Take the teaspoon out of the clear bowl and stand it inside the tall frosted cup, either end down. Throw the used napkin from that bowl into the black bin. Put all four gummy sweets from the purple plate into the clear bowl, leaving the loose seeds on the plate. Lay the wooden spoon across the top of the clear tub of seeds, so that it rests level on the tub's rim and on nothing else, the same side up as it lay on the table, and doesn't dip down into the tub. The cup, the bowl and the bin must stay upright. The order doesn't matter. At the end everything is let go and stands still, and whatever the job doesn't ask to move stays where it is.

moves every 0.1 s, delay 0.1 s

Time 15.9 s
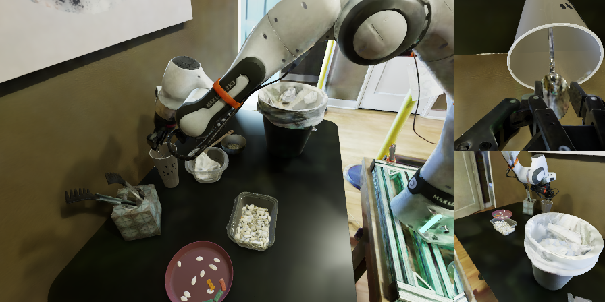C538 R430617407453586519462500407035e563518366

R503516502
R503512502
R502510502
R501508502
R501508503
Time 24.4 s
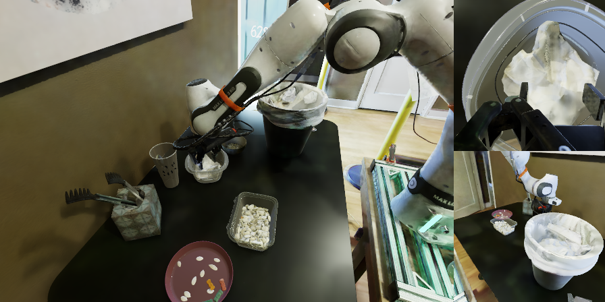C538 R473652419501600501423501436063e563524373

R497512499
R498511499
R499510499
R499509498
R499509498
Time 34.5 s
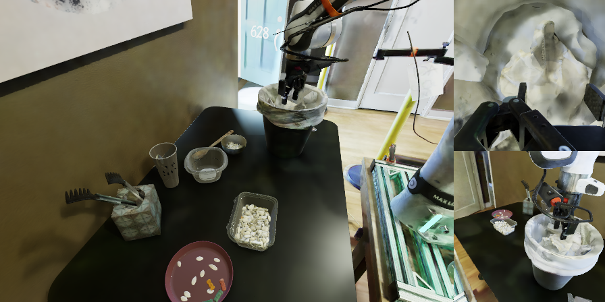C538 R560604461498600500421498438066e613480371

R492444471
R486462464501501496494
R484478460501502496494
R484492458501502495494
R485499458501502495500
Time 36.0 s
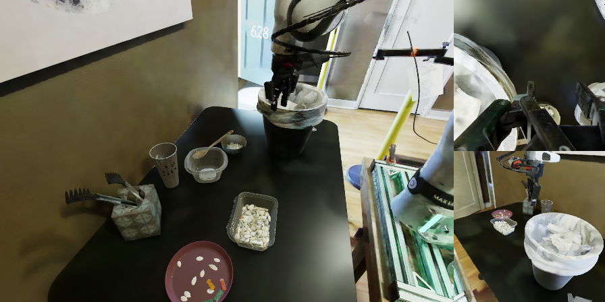C538 R538588417499600497423497437049e628474354

R481512465503503499500
R480513465503503499500
R480513465502504499494
R479514465502504499494
R478516465502504499493
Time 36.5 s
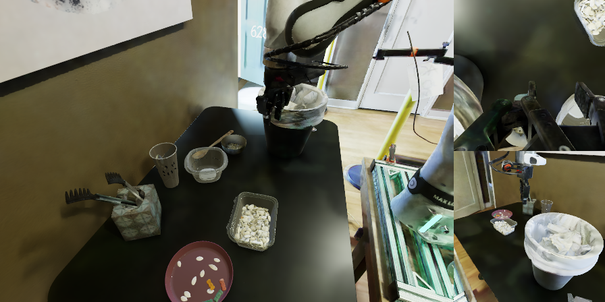C538 R531592402499600499423498437045e626474352

R476518465502504499500
R475520465501504499500
R475521465501504499500
R474521465501504499500
R474521464500504499500
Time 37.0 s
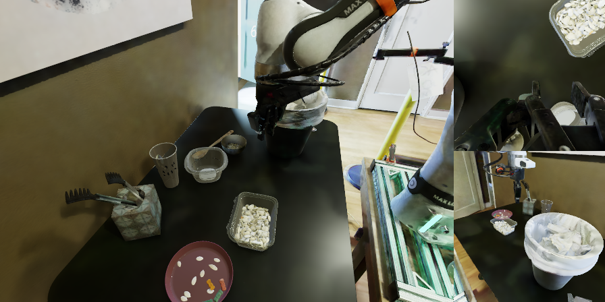C538 R525597389499600500422499437040e623474351

R474521464500504499488
R473521464500504499488
R471521464500504499491
R470522463500504499500
R468522464500504499500
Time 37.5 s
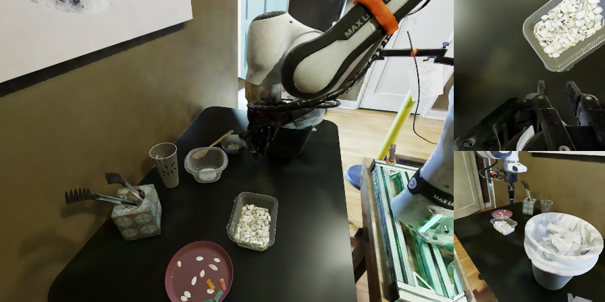C538 R518603374499600500421499438027e617475351

R468522464500504499500
R468523464500504499500
R468523464501504499500
R468524465501504499500
R468525465501504499500
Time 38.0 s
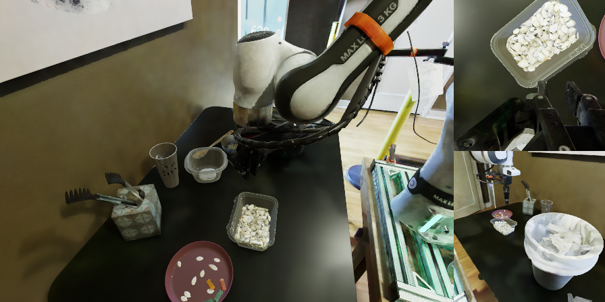C538 R511609359499600499421499439027e609477350

R468526466502503499500
R468526467502503499500
R468527466502503499500
R468527466502503499500
R468528466503503499500
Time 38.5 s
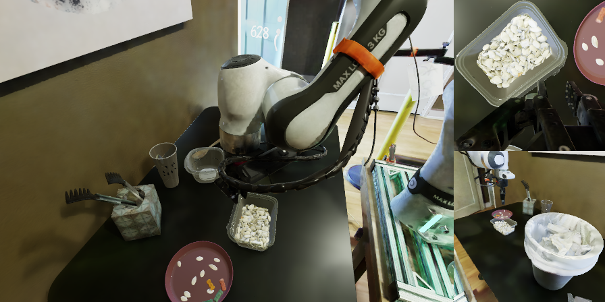C538 R503616345499600498419498441027e599481349

R468529466503503499500
R468530466503503499500
R468530466502503499500
R468531466502502499500
R468532466503502499500
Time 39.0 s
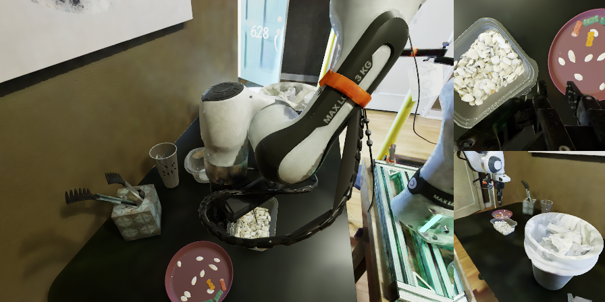C538 R495625330500600498419498442027e588488346

R468533466503502499500
R468534466503502500500
R475528477503502500500
R476528481503502500500
R478527485503502500500
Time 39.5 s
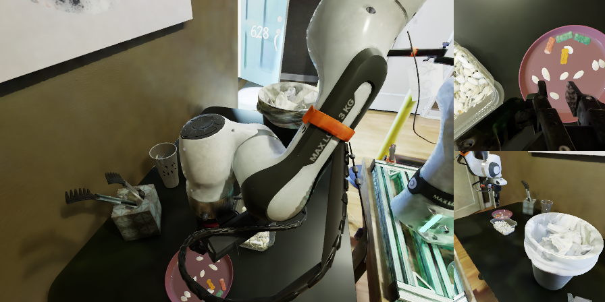C538 R488633317500600497419498442027e578495342

R479526486504502500500
R482522490504502500500
R486523494504502500500
R488524498504502500500
R490523501504502500500
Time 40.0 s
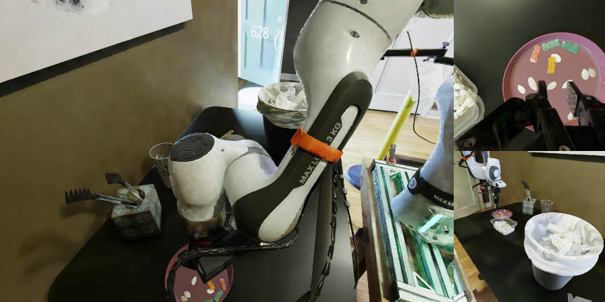C538 R484638311500600497419498442027e573500340

R490523502504502500500
R491522502504502500500
R491521501504502500500
R491520501504502500500
R492519501504501501500
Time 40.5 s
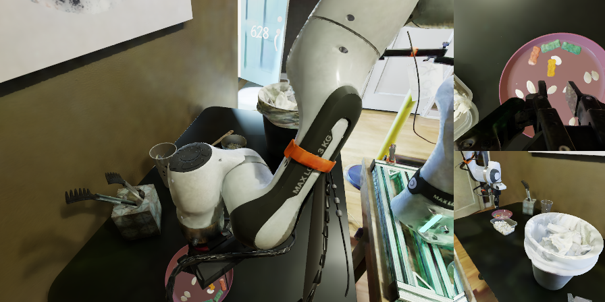C538 R484642311501600497418499442027e571503339

R492516501504501501500
R493514502504501500500
R493511502504502500500
R493510503504502500500
R494510503504502500500
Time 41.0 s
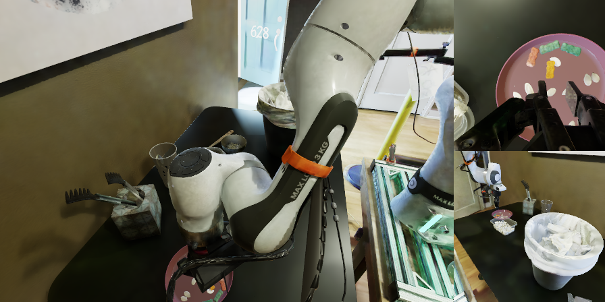C538 R483644310500600497419498442027e570504339

R494510503504502500500
R496510501503501500500
R497507500
R498504500
hold
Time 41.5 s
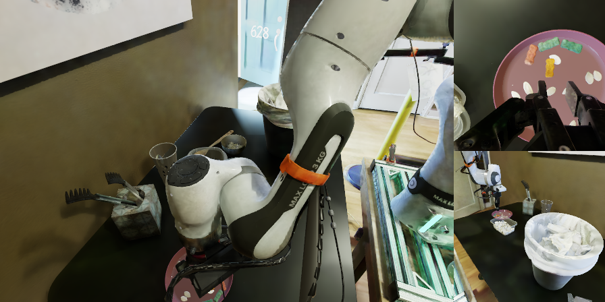C538 R482647311500600500418500443027e568506338

R500498502
R501497502
R502498501
R503498500
R503498500
R503498500
R503498500
R503498500
R502510500
R501520500
R501525500
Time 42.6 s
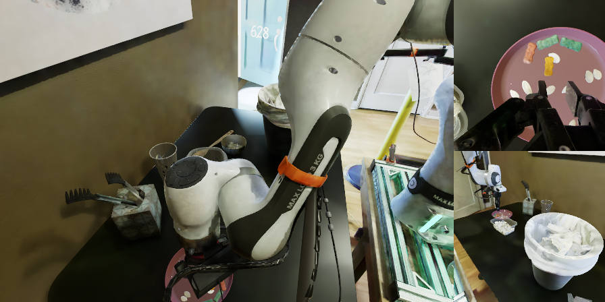C538 R481647311500600500418500443027e568507337

R499529500
R496529499
R493523499
R491520499
R490517498
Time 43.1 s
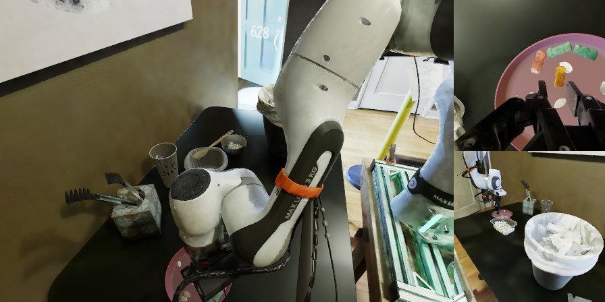C538 R484655311502600500418502443027e565511337

R490516498
R491516498
R491517498
R491517498
R491515498
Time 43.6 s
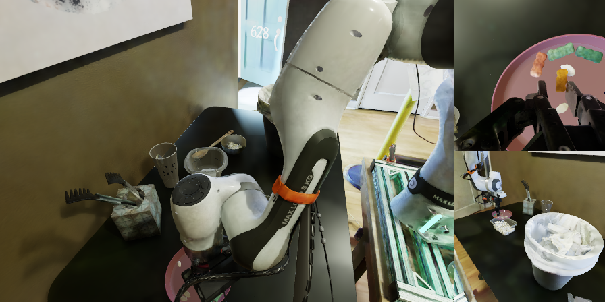C538 R484658311502600500418502443027e564513337

R491512499
R491509499
R491507499
R492507498
R492507498
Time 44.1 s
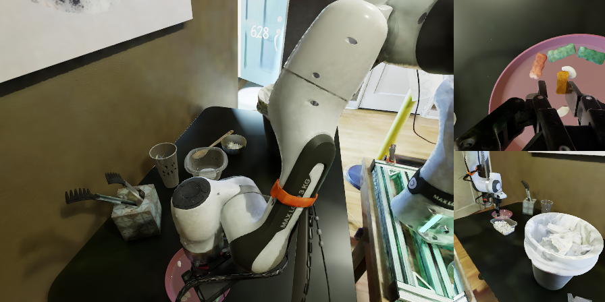C538 R483660311502600500418502443027e563515337

R494507499
R496505499
R497503500
hold
hold
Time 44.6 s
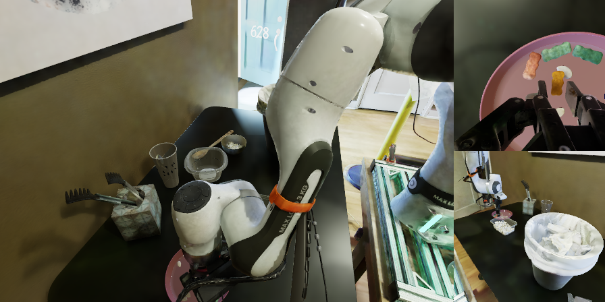C538 R481662311500600500418500443027e562516336

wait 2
R502499500
R502499500
R502499500
R502499500
R502499500
R502499500
R502499500501500499473
R502499500501500499473
